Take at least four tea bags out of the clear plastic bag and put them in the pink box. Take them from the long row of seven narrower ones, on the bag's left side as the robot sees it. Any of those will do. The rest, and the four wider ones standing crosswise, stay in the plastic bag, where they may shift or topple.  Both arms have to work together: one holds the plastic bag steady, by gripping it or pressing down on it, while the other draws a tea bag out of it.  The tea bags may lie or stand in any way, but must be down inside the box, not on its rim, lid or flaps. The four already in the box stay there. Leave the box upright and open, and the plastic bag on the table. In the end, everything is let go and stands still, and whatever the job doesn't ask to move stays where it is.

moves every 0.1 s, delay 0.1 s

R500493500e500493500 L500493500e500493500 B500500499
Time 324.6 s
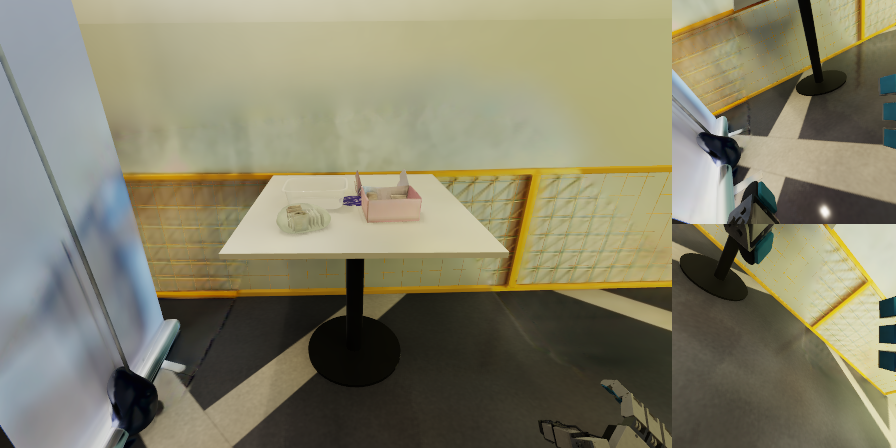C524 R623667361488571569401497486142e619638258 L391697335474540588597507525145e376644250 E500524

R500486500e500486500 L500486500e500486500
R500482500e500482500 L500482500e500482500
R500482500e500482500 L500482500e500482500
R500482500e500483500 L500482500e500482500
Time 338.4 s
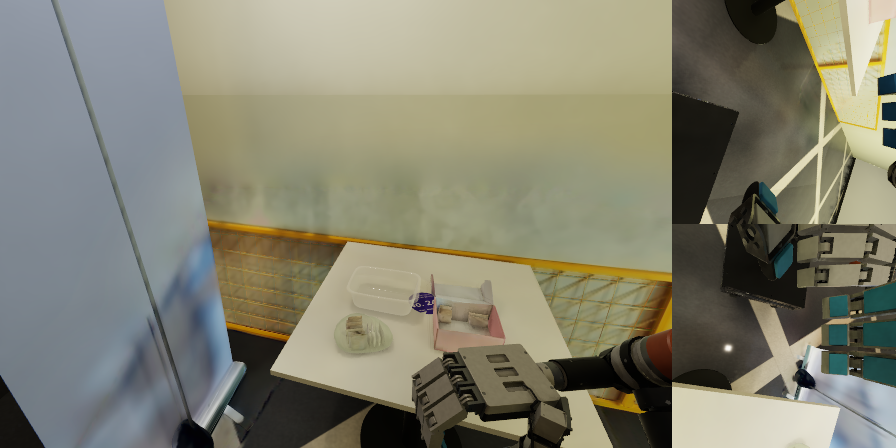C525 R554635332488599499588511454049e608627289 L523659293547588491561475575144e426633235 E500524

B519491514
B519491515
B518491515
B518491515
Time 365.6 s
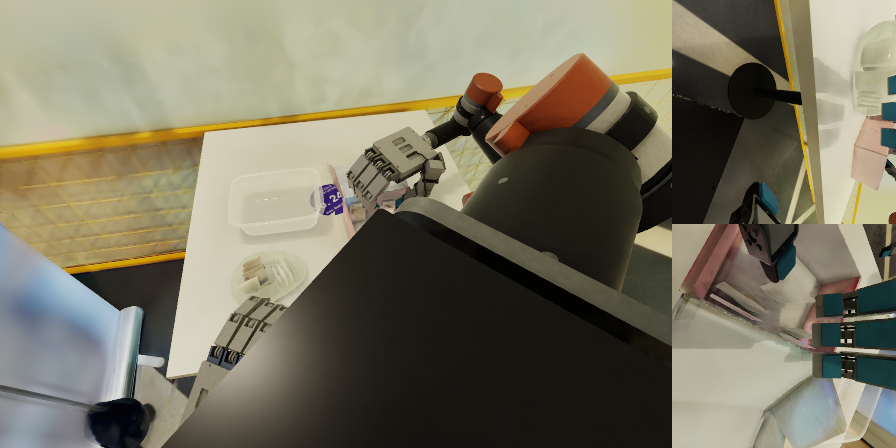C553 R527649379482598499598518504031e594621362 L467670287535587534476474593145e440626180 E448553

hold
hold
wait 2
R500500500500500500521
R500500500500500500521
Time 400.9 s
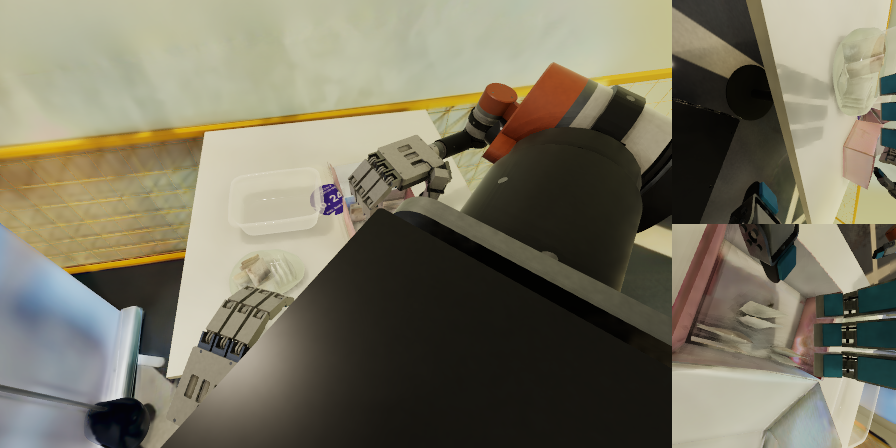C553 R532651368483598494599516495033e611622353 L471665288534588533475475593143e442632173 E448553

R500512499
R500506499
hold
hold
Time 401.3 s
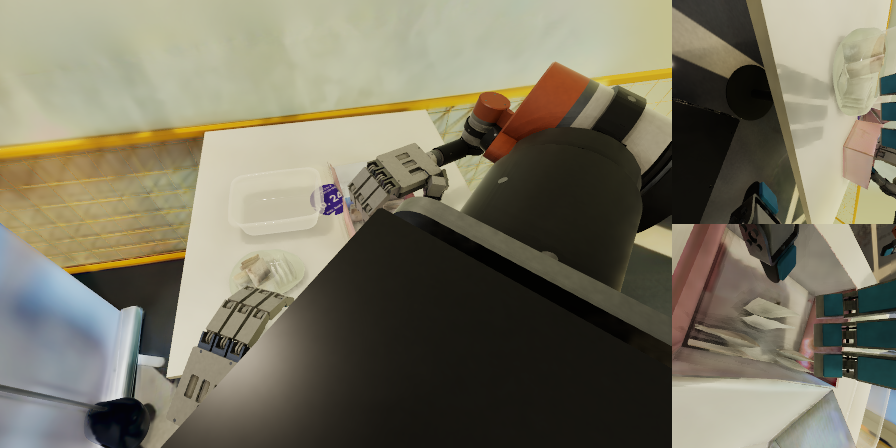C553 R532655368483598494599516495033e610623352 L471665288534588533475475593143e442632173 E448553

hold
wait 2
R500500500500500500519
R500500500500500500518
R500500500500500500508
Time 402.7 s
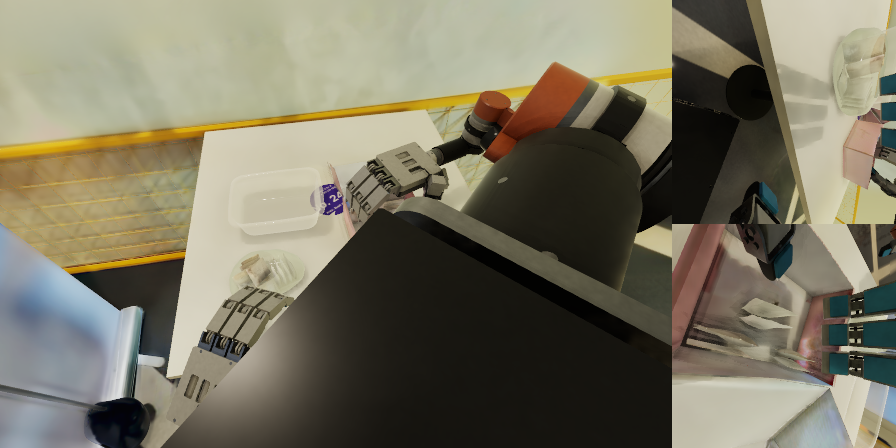C553 R531654368483598494599516495050e610623353 L471665288534588533475475593143e442632173 E448553

R500476501
R490476496501498500500
R480477492501497500500
R467487487502494500500
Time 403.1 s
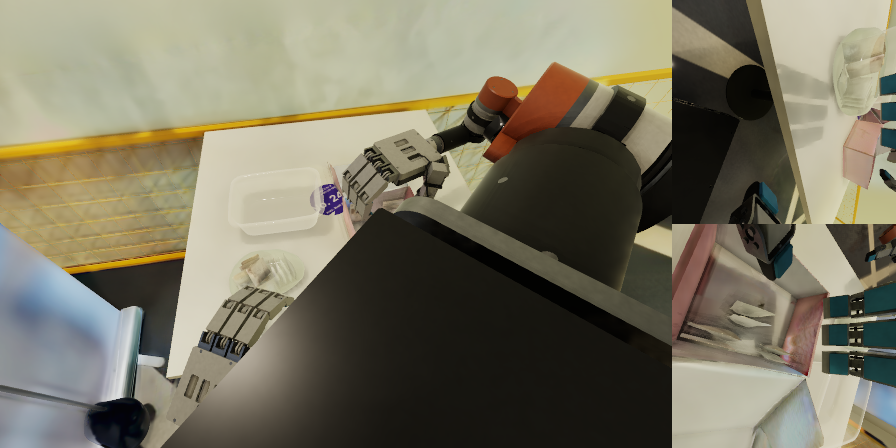C553 R528644367484598493599516497050e610622355 L471665288534588533475475593143e442632173 E448553

R456497482503492500500
R452499480503492501500
R451499480502491501500
R450499480502491500500
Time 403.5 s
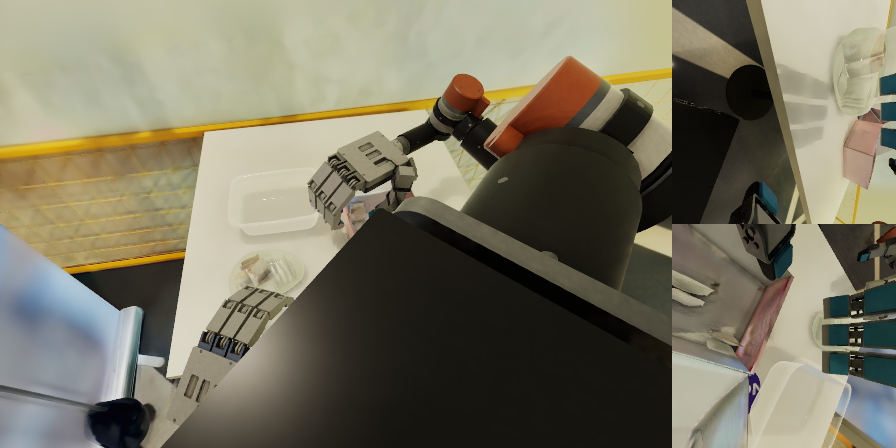C553 R509642359484599495598516509050e597625359 L471665288534588533475475593143e443632173 E448553

R450499481503491500500
R451498480503491501500
R451498480503491501500
R451500480502491500500
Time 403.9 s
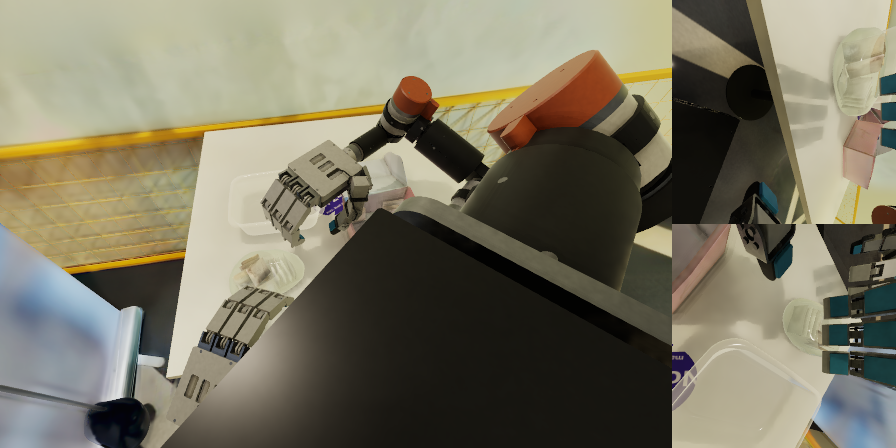C553 R488642350485599497596516523050e576626364 L471665288534588533475475593143e443632173 E448553

R450502480502491500500
R452505480502493500500
R453506481502494500500
R458508482501495500500 L502503503
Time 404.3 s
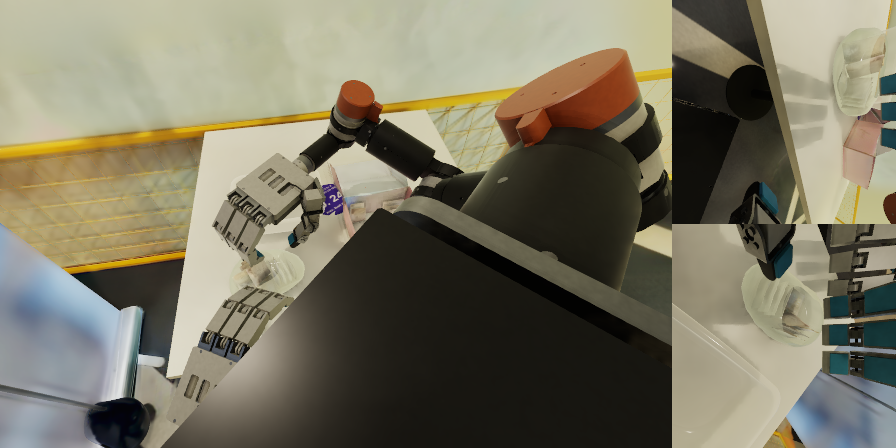C553 R466644342485599499593514534050e554624365 L471665288534588533475475593143e443632173 E448553

R464510485501496500500 L503505506
R471508488501497500500 L501507504
R477507490 L500509501
R484505493500499500500 L500508499
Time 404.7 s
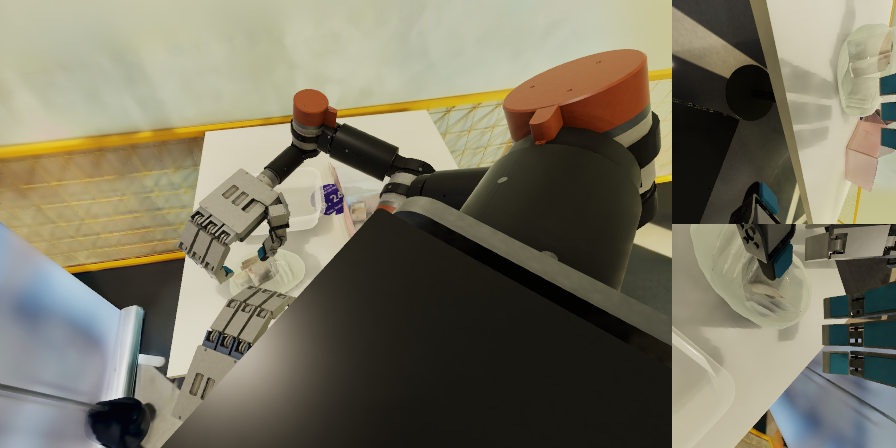C553 R451649336485599500591514539051e538619363 L471668289534588533475475593143e442631176 E448553

R489503495 L499507496
R494501497 L499506495
L500507495
L500507495
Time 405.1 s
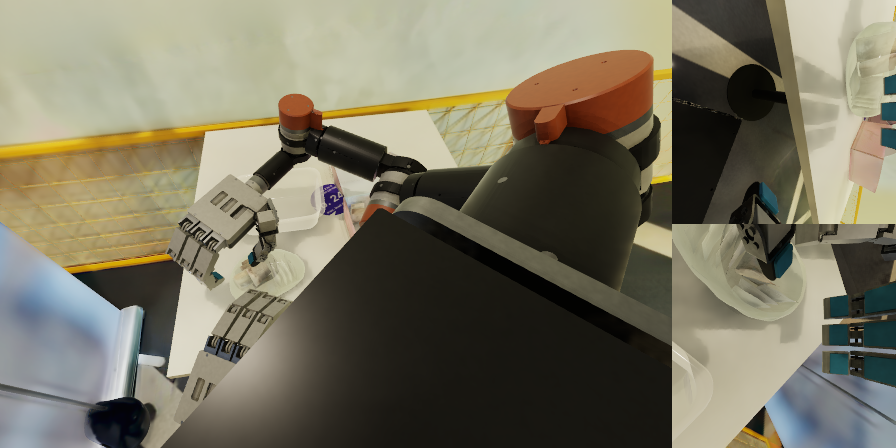C553 R447650334485599499591514540051e534616362 L471671288534588533475474593145e442630177 E448553

L499506495
L499504497
hold
hold
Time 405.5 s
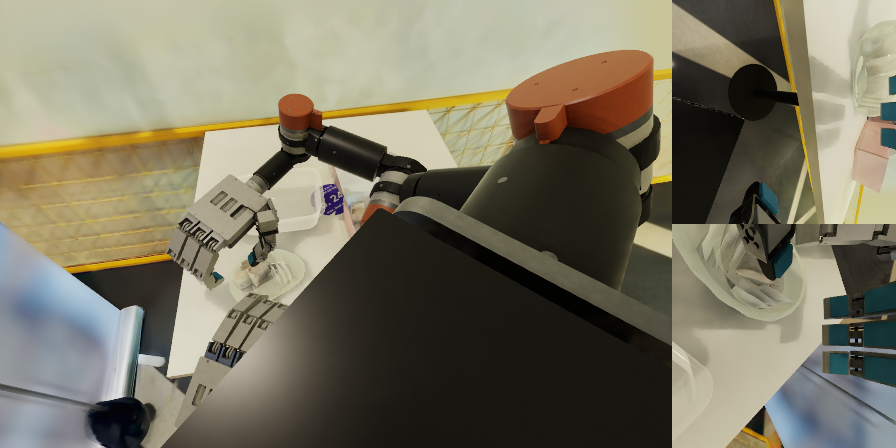C553 R447650334485599499591514540051e533616362 L471673286534588533475474593145e441630177 E448553

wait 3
R502504503499499502500
R504508505497499503500
R504509505497500502500
R503511505498501502500
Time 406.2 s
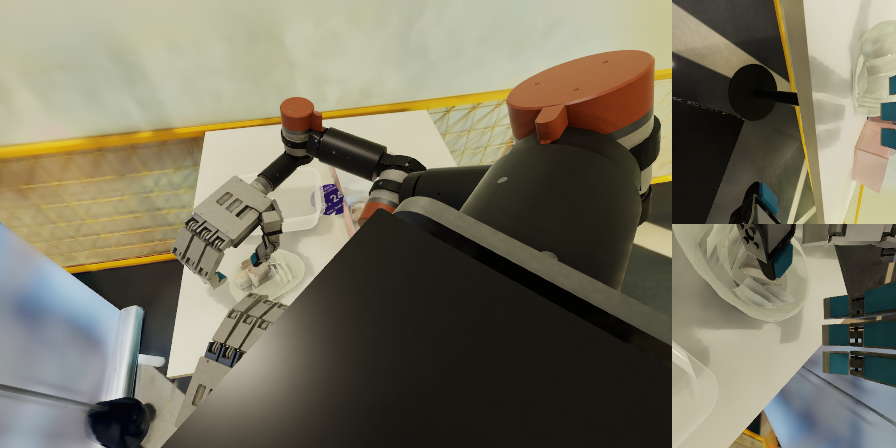C553 R448652336482598497590518541051e533616362 L471673286534588533475474593145e441630177 E448553

R501508503
R501505500
R500503500
hold
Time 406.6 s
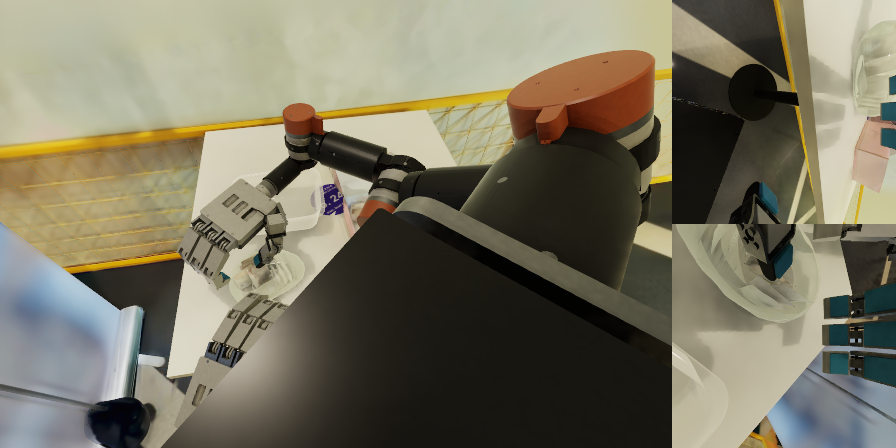C553 R449655337481598496590520540050e533616362 L471673286534588533475474593145e441630177 E448553

R501500499
R503500498
R503500497
R501499495
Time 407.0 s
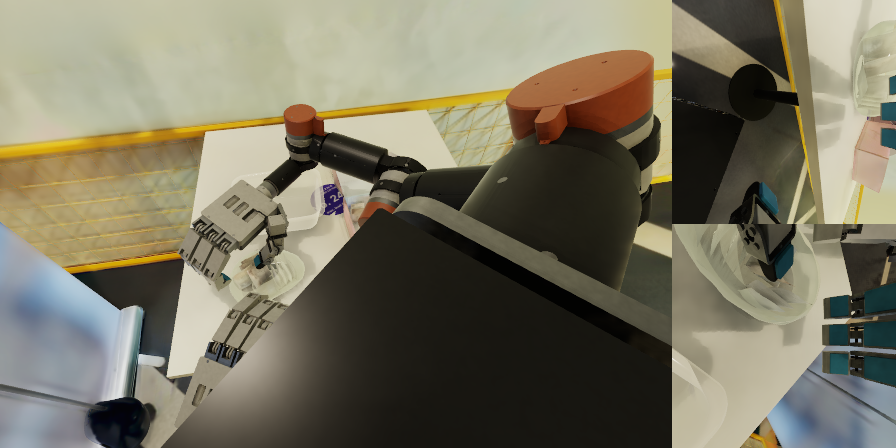C553 R449656336480598496590520540050e534617361 L471673286534588533475474593145e441630177 E448553

R499500494
R497500494
R495500493
R495500493
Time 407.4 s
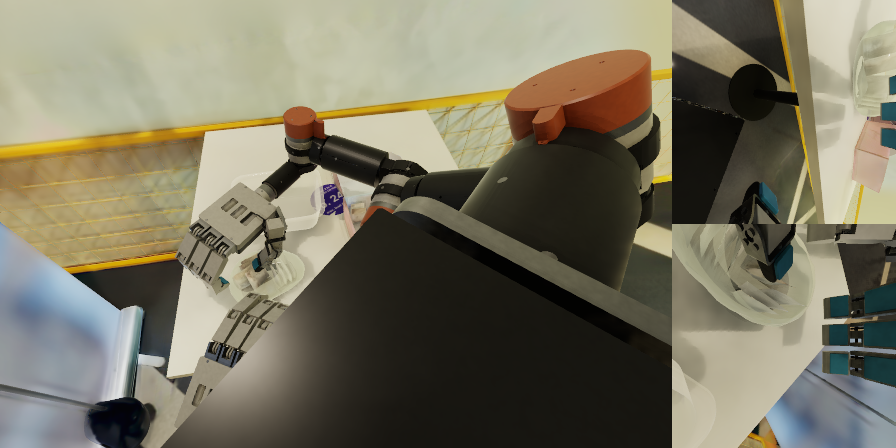C553 R448655333480598496590520540050e534618360 L471673286534588533475474593145e441630177 E448553

R498500497
hold
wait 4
R502500498
R504500496
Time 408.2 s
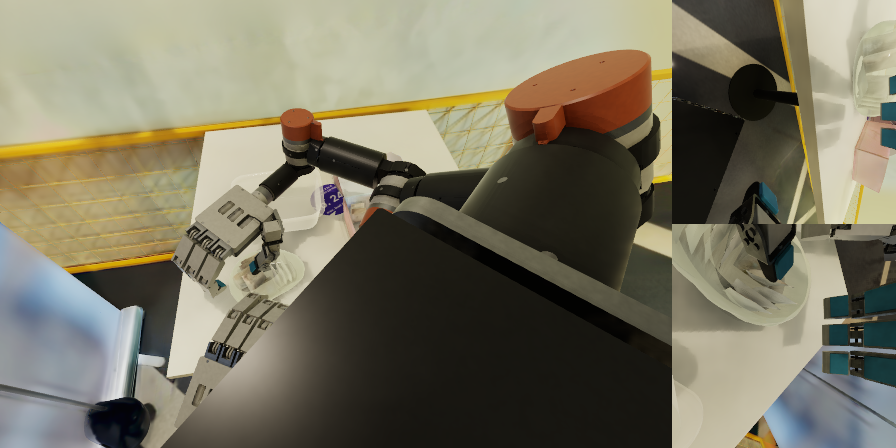C553 R447655332481598496590520540050e533618360 L471673286534588533475474593145e441630177 E448553

R504500495
R504500495
R501501496500502500500
R496501497500505500500
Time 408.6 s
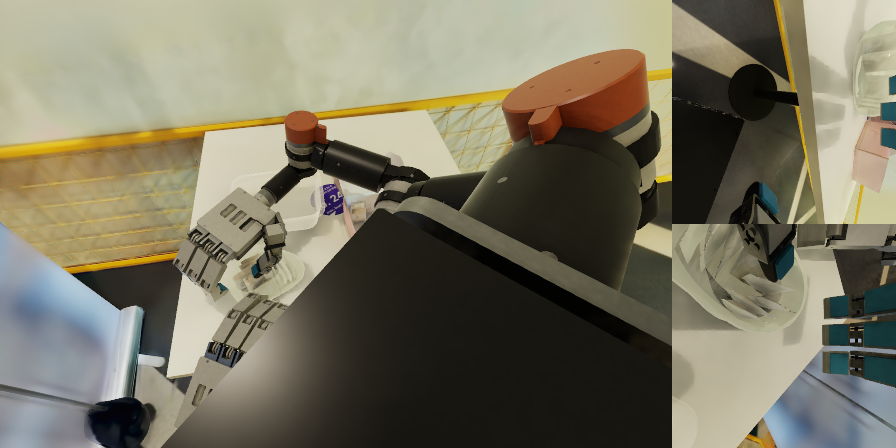C553 R449655330480598496590520539050e536621358 L471673286534588533475474593145e441630177 E448553

R494501498500506500500
R493501498500506500500
R497501499500503500500
hold
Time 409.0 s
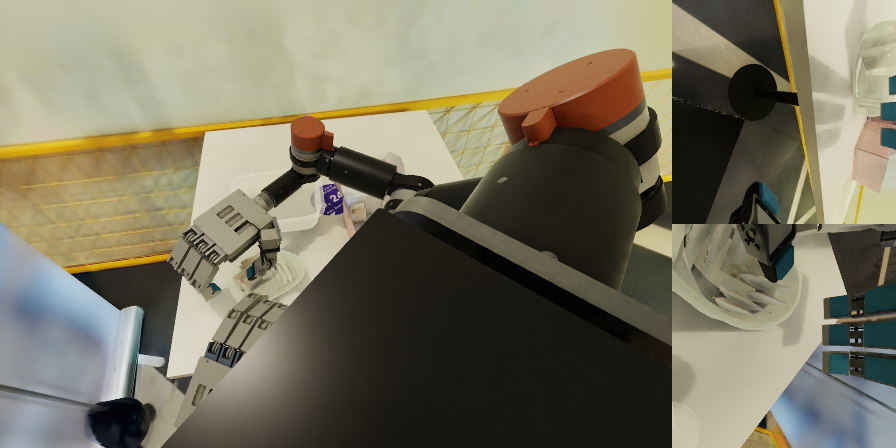C553 R446655329480598497593520531049e539624356 L471673286534588533475474593145e441630177 E448553

hold
hold
hold
hold
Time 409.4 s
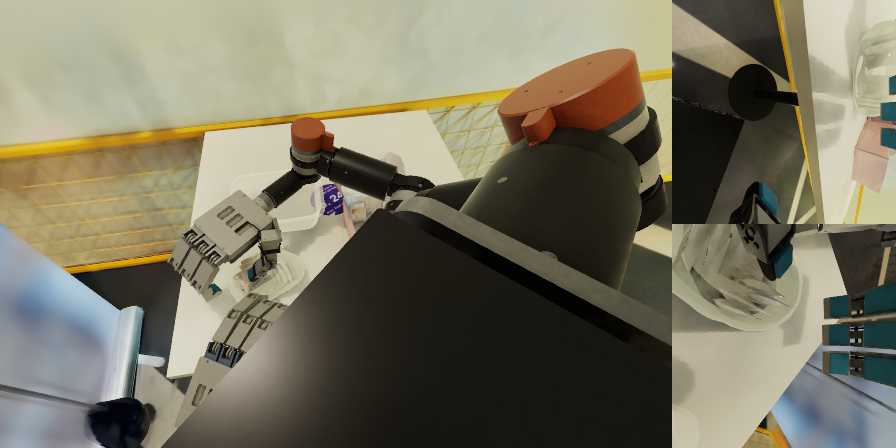C553 R446655329480598497593520531051e539624356 L471673286534588533475474593145e441630177 E448553

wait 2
R500495499 L500495500
R500491499 L500490501
R499489504499496498500 L501488501
R499488508499493496500 L501486502
R498491508499493497500 L500487504
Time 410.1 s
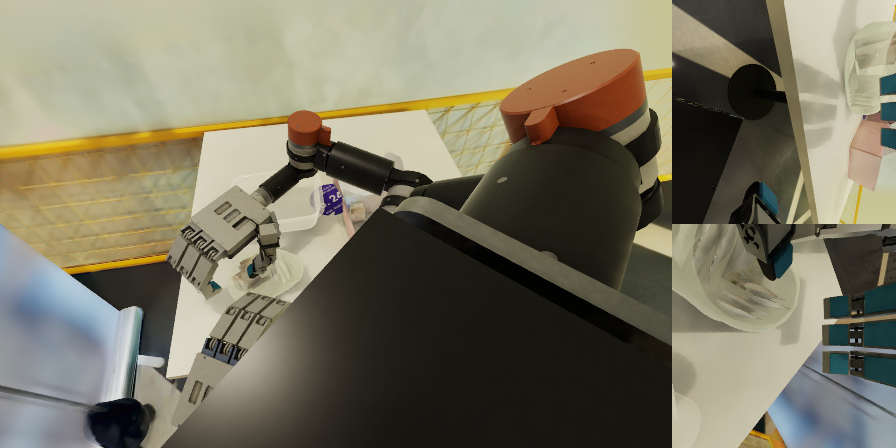C553 R447652330483598495592518535051e537621358 L471669287534588533474475593143e442632174 E448553

R498494507499494498500 L500489505
R498496504499497498500 L500495503
R498498501
hold
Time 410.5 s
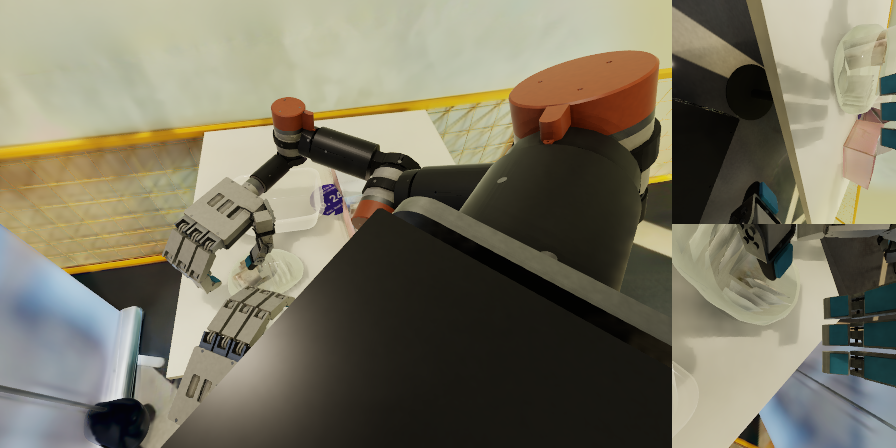C553 R446650332486599493590515541051e530614361 L471666288534588533475475593143e443632173 E448553

hold
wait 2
R505499498 L505499498 B505501500
R509499496 L509499497 B510502500
R510501496 L510500496 B514504500
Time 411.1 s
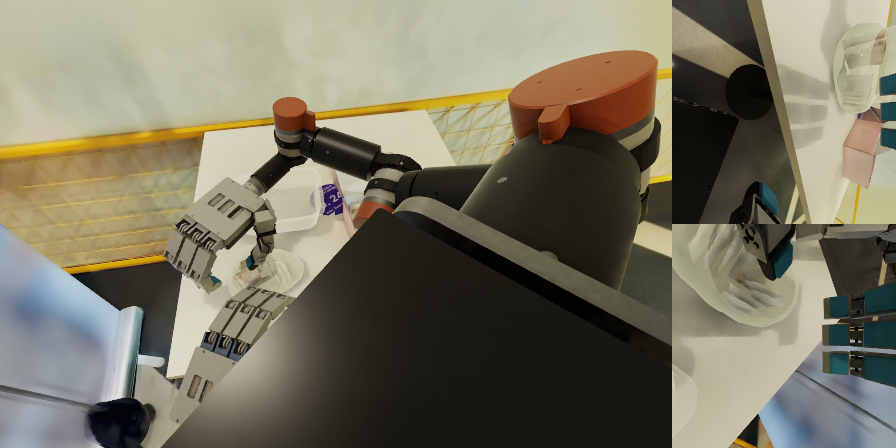C553 R447650332486599493590515542051e531615361 L472665288534588533474475593143e443632172 E448553

R510501496 L511500496 B518505500
R510501496 L511500496 B519505500
R511501497 L511500495 B520505500
R511500497 L511500495 B520505500
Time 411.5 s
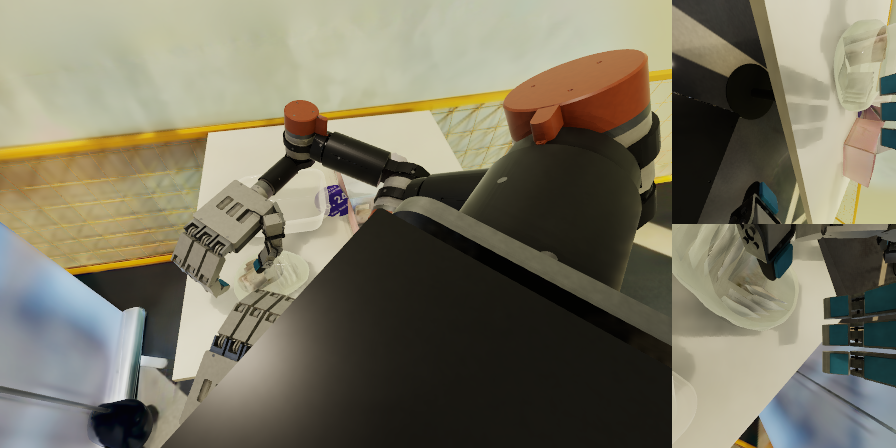C552 R447647331486599493590515541051e532617361 L472663287534588533475475593143e441630172 E448553

R510500496 L510500496 B520505500
R510501496 L510500496 B520505501
R510501496 L511500496 B519505500
R510500496 L511499496 B519505500
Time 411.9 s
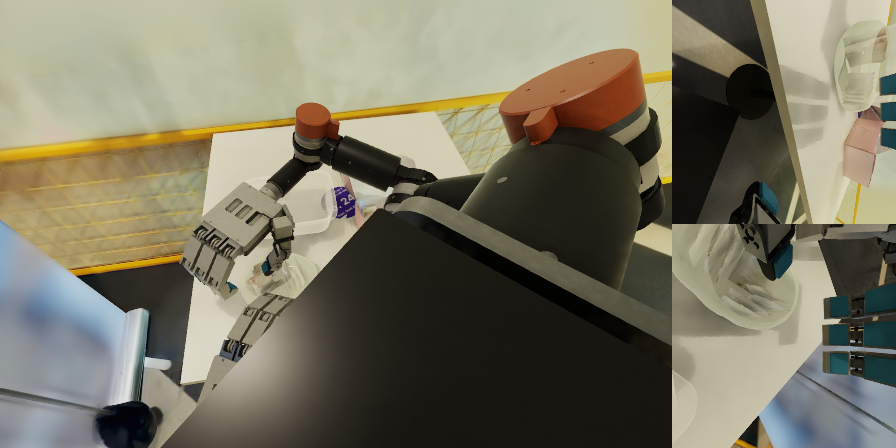C552 R452645333486599493590515541051e537618364 L477661289534588533475475593143e444628174 E448553

R510500496 L511499496 B519505500
R510501496 L511500495 B519505500
R511501496 L510500495 B520506500
R506500498 L506500498 B515504500
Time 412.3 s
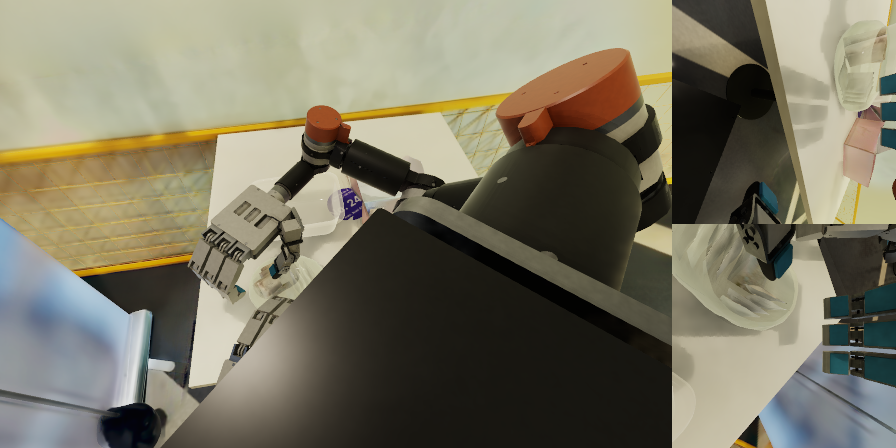C553 R459648323486599493590515541051e545624355 L484664279534588533475475593143e450631164 E448553

L502500500 B511503500
B507501500
hold
hold
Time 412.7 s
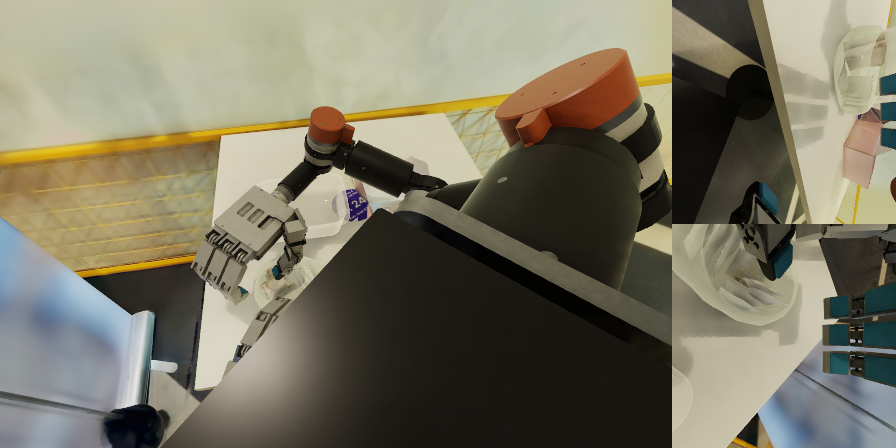C553 R454645325486599493590515541051e540621357 L479661281534588533475475594143e444627166 E448553

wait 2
R498503502 L498501503
R496506504500499501500 L495503507500501499500
R496506504500498501500 L496507505
R495506504500498500500 L498510502
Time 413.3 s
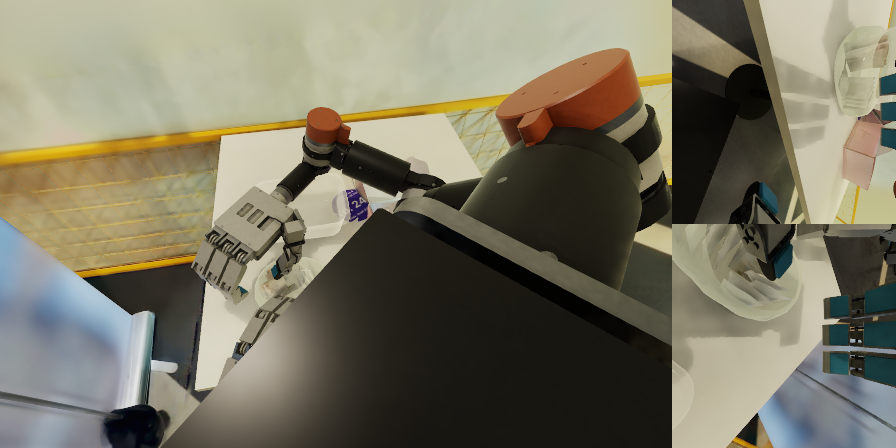C553 R458653330486599493589516543051e543627361 L484668286535588533475475593143e450633172 E448553

R497503502 L499508499
L499507496
L499508495
L499507495
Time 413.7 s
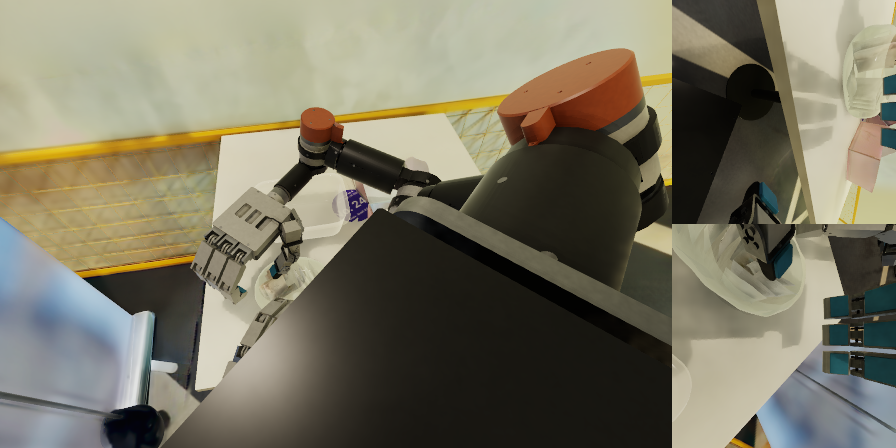C553 R457655331486599493588516544051e541625362 L483672286535588533475475593145e449633174 E448553

L499507495
L499507494
L499504497
hold
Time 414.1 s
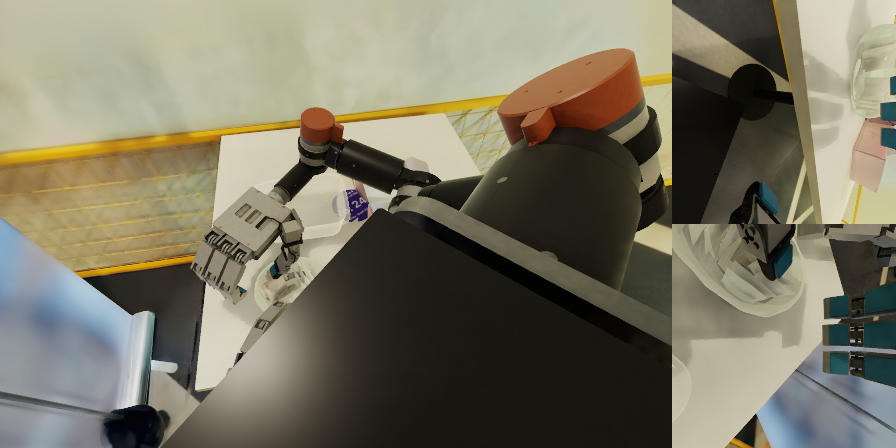C553 R457655331486599493588516544051e541625362 L483674284535588533475474593145e448633174 E448553

hold
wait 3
R500503498501499500500
R500506497
R500506498
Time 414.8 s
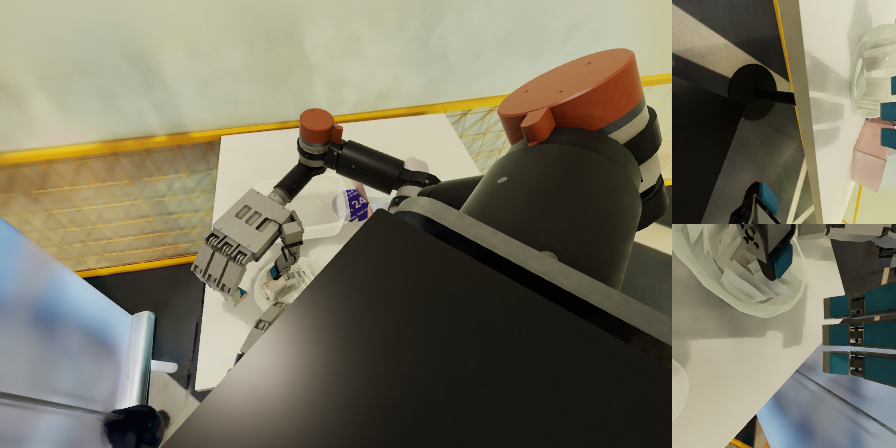C553 R457656330486599494588516545051e541625362 L483675284535588533475474593145e448633174 E448553

R501505500
R500503500
hold
R501500499
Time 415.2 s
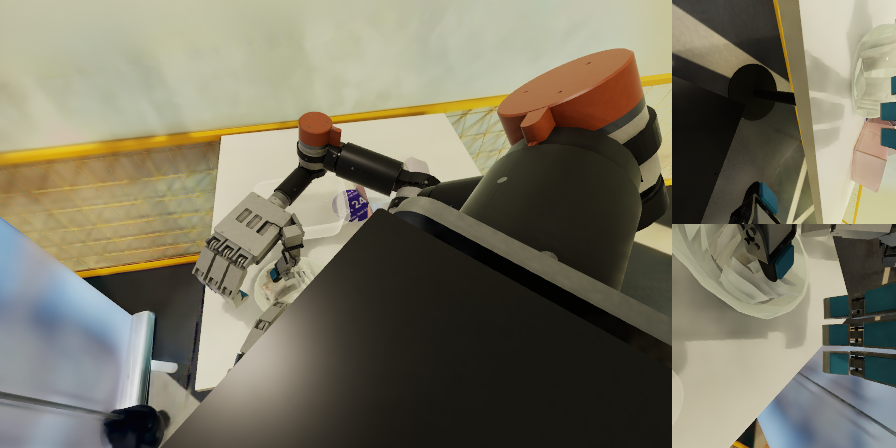C553 R457657330486599493588516545050e540626361 L483675284535588533475474593145e448633174 E448553

R502500497
R502500495
R501500495
R499501495
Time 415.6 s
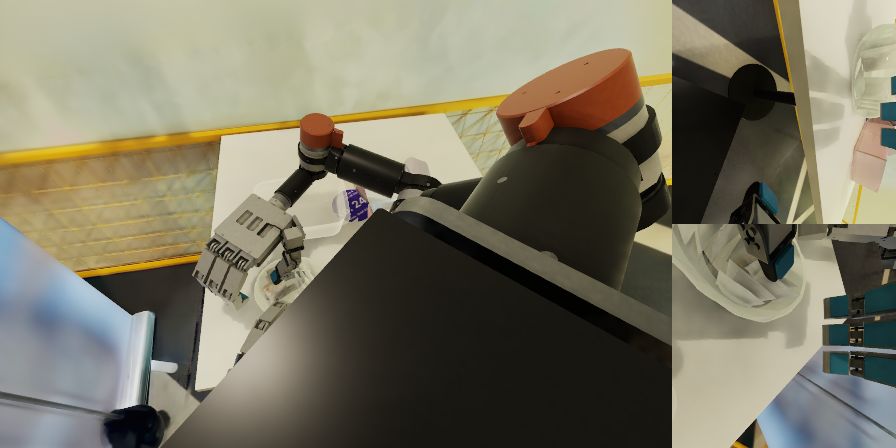C553 R458657328486599493588516545050e541626361 L483675284535588533475474593145e448633174 E448553

R498501496
R498500497
R497500498
hold
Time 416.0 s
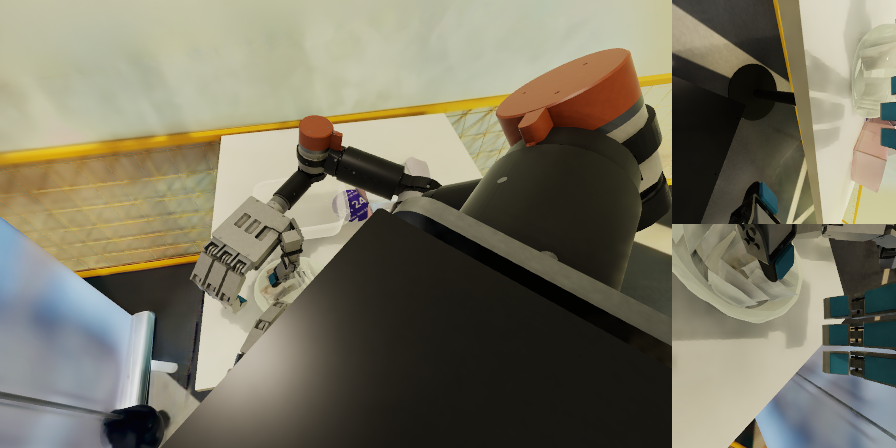C553 R457657327486599493588516545050e541627360 L483675284535588533475474593145e448633174 E448553

hold
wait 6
R501501499
R501501498
R499500497
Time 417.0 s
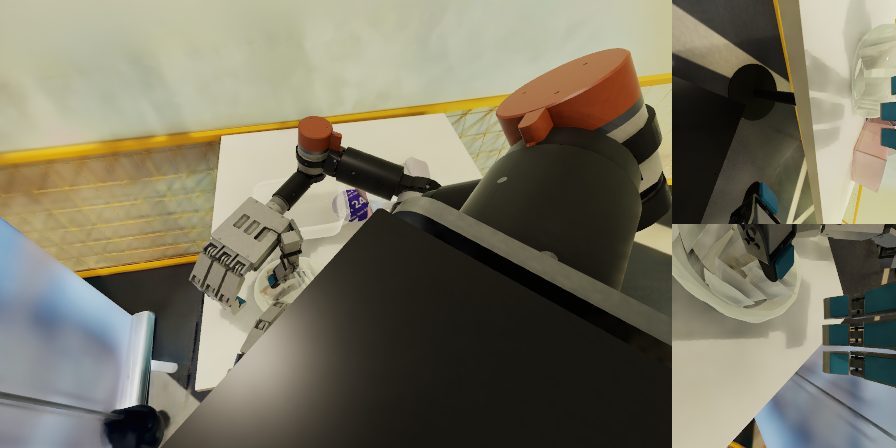C553 R457657326486599493588516545050e541627359 L483675284535588533475474593145e448633174 E448553

R498500497
hold
hold
R500499500
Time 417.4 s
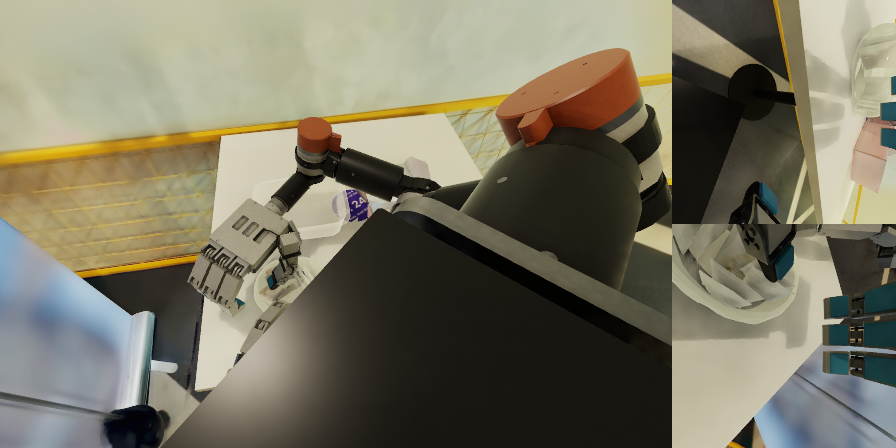C553 R457657325486599493588516545050e541627359 L483675284535588533475474593145e448633174 E448553

R500497500
R501495501499499499500
R502493503497499499500
R507496507493500498500
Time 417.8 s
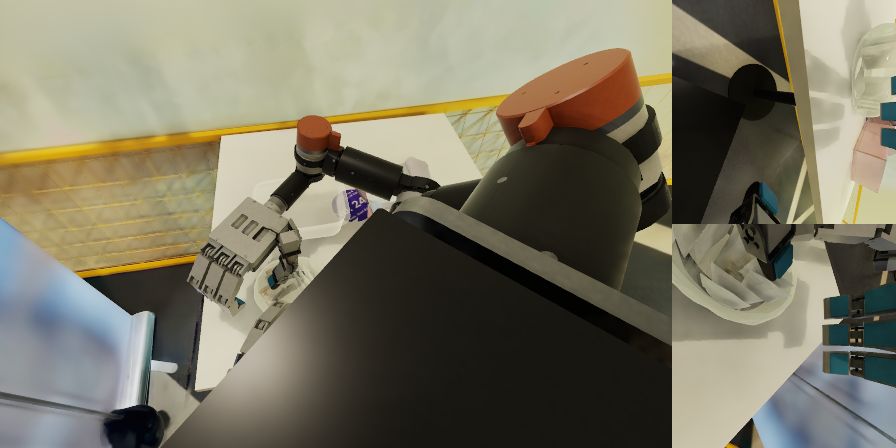C553 R457655325487599492588516546051e540626360 L483675284535588533475474593145e448633174 E448553

R513500510489499497500
R511501509491499497500
R507500507493500498500
R503500504496500499500
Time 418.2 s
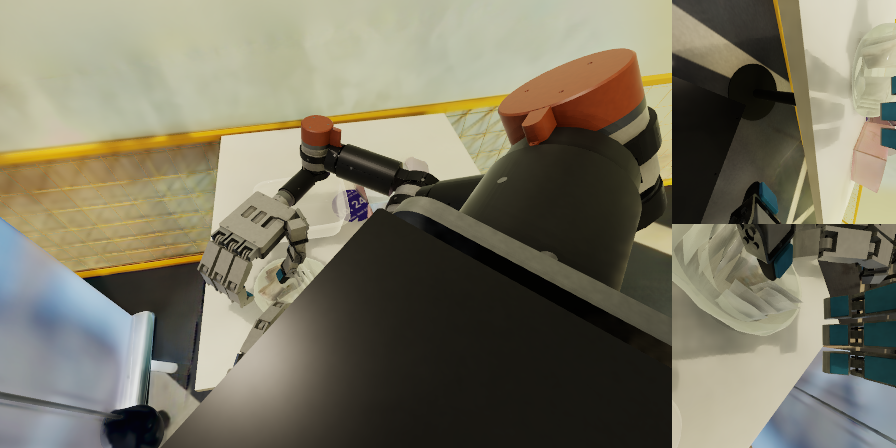C553 R461655328491597480588518545051e540625362 L483675284535588533475474593145e448633174 E448553

hold
hold
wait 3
R500503500503500501500
R500507500505500502500
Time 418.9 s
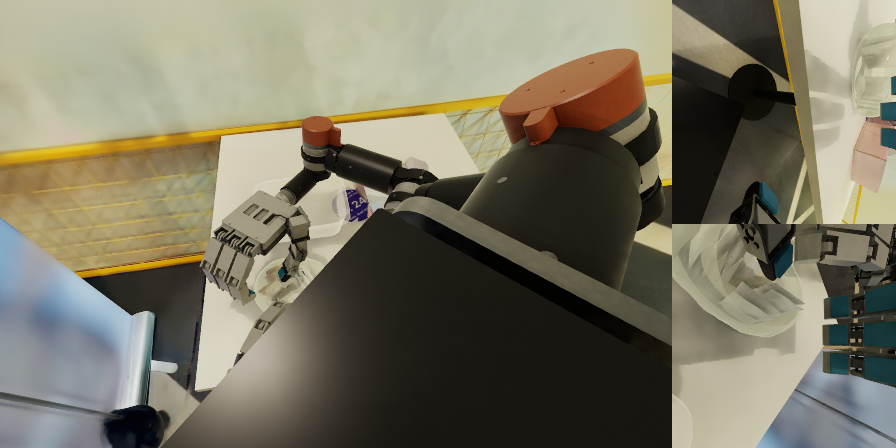C553 R462655329491597476588519544051e539625363 L483675284535588533475474593145e448633174 E448553

R501509500505500503500
R501510500505500503500
R500507499
R499504499
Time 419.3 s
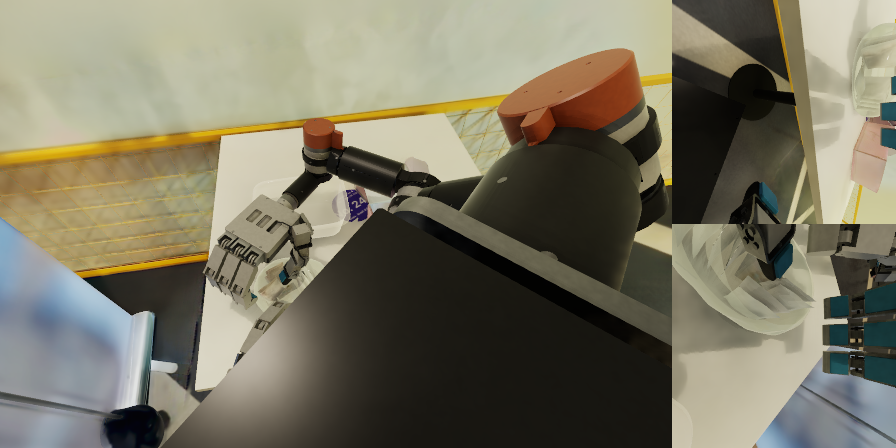C553 R462659329487598484587519546051e541626362 L483675284535588533475474593145e448633174 E448553

R499502499
hold
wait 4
R500500500500500500492
R500500500500500500492
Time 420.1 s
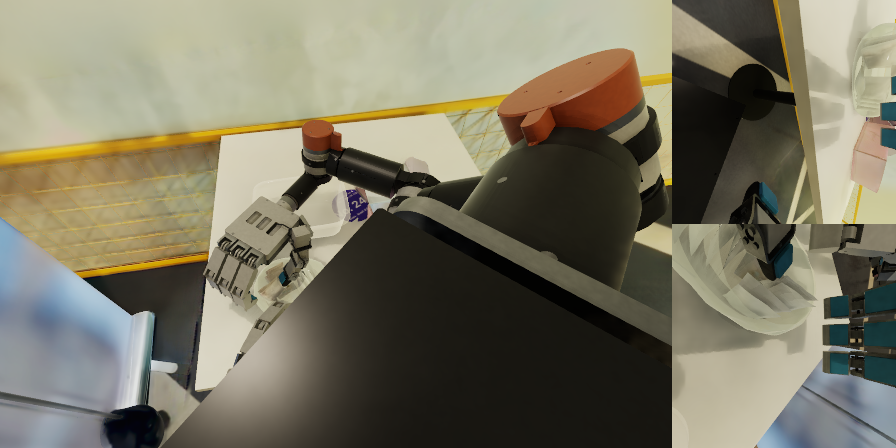C553 R462660329487598485587519546048e540626361 L483675284535588533475474593145e448633174 E448553

R500500500500500500490
R500500500500500500492
hold
hold
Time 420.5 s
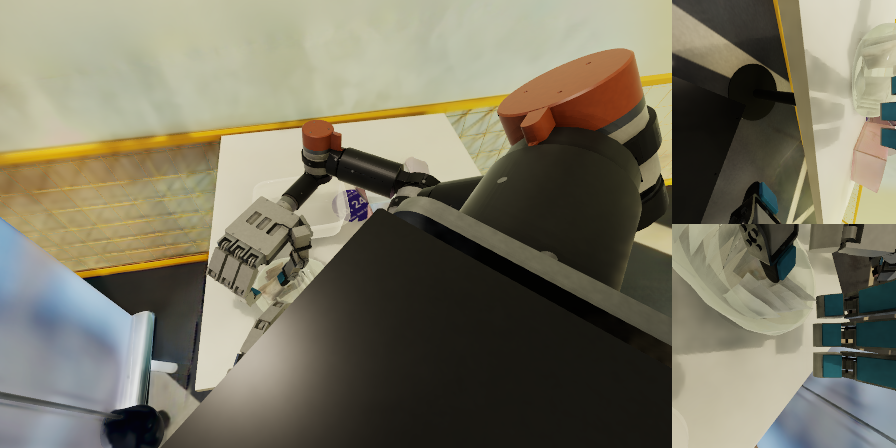C553 R462660329487598485587519546033e541626361 L483675284535588533475474593145e448633174 E448553

R501497501
R502494502
R504493504
R505492505
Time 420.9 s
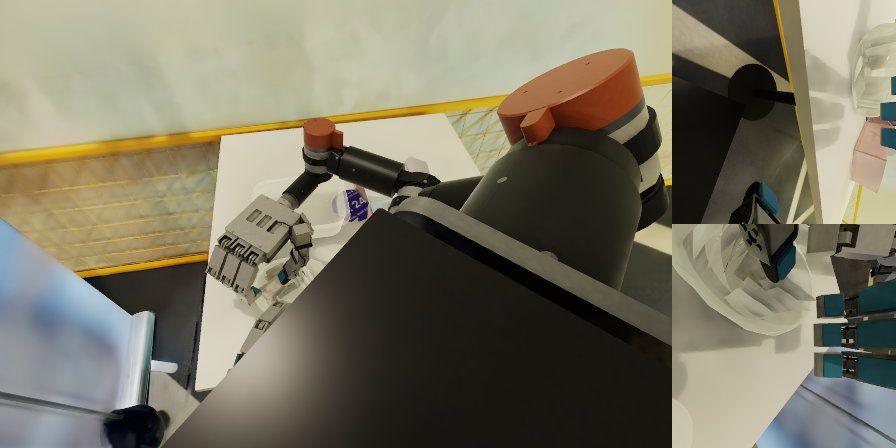C553 R462658330487598485587519546034e541626362 L483675284535588533475474593145e448633174 E448553

R503487503
R501483501
R500477501
R500472501
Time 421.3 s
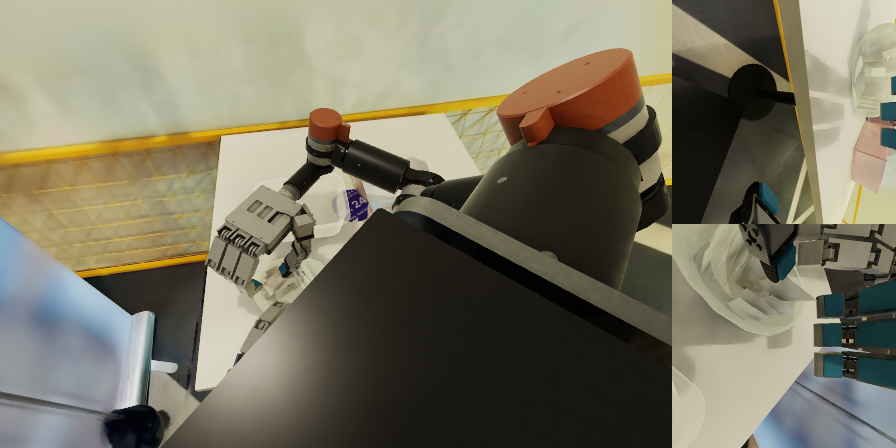C553 R463652331487598484587518546034e543626363 L483675284535588533475474593145e448633174 E448553

R500474501
R500477500
R500483500
R500488501
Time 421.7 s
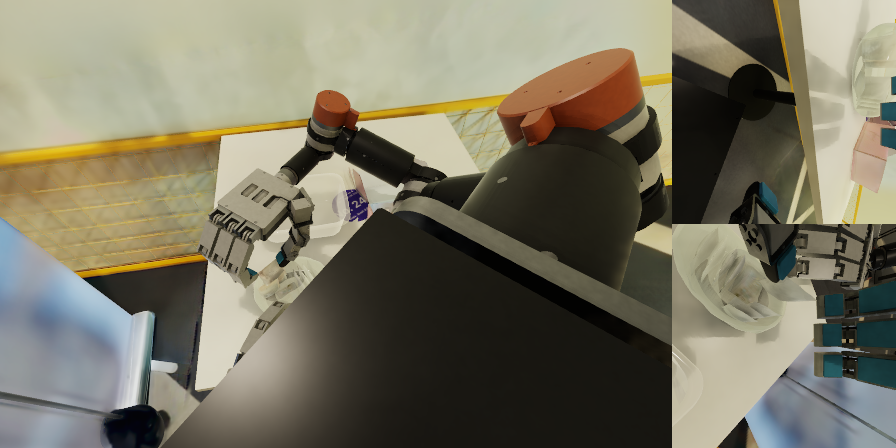C553 R464641331487598484587518546034e544625365 L483675284535588533475474593145e448633174 E448553

R500494501
hold
hold
hold
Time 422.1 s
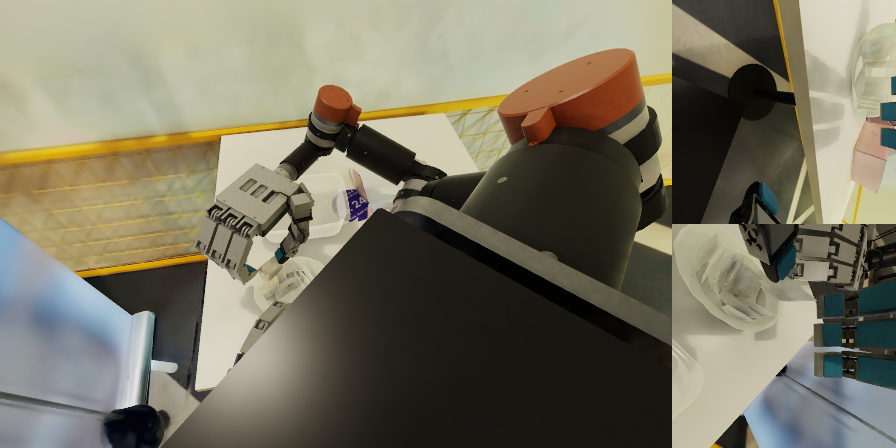C553 R464639331487598485587519546034e545625366 L483675284535588533475474593145e448633174 E448553

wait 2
R504500502501501500500 L500496500
R509499505501503500500 L500491500
R518499509500505500500 L501487501
R524499511500506500500 L501485502
R531499515501508500500 L500487504
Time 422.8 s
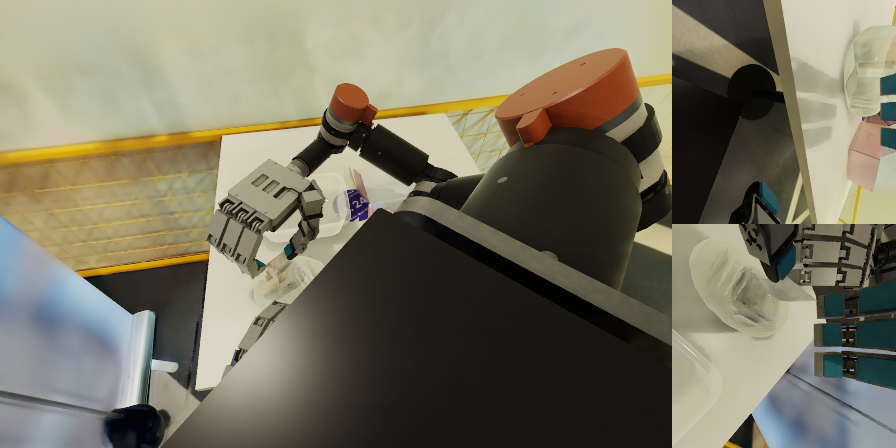C553 R469638334486598486589518541034e553627366 L483670284535588533475475593143e449634171 E448553

R538498519502509500500 L500490505
R545497522502511500500 L500495503
R549497524501513500500
R550498525501513500500
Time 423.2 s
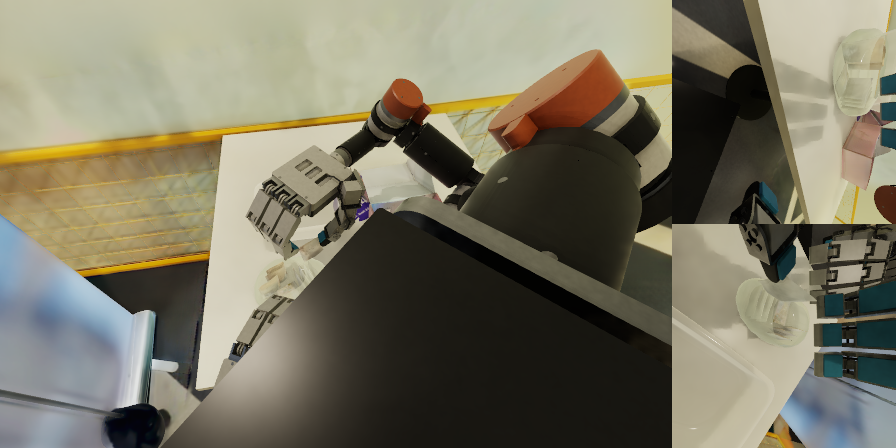C553 R487637343484598490595518527034e575630365 L483667286535588533475475593143e450634170 E448553

R551498526502513500500
R551498525502513499500
R552498524502513499500
R553498521501510500500 Le495501499
